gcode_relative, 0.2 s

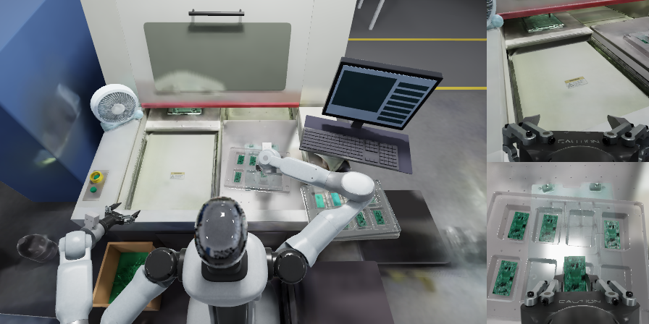R 522 -169 99, 39 -2 -92, -2 -100 2, 33. L 297 457 148, 76 -28 -59, -36 -93 -3, 101. Camera -192 -49 1239, 56 -1 -83, 0 -100 1

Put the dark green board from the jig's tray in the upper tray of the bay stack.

T1 G91 G1 X5.6 Y-0.5 Z7.7 A-2.1 B-2.5 C4.3 S0.0
